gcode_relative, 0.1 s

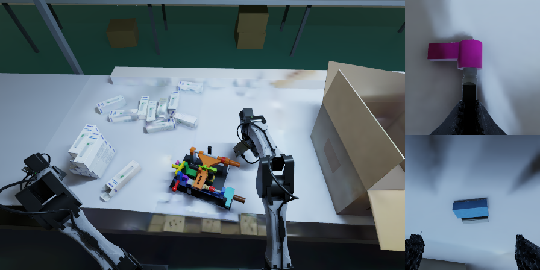R 518 -238 66, 19 -39 -90, 89 45 0, 76. L 338 694 17, 26 56 -79, 92 -40 2, 11. Camera -53 -8 872, 62 3 -78, 4 -100 -1

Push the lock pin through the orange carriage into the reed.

T1 G91 G1 X0.0 Y0.0 Z0.0 A0.0 B0.0 C0.0 S76.0
T2 G91 G1 X-10.2 Y1.2 Z8.4 A-0.1 B-0.1 C0.2 S0.0
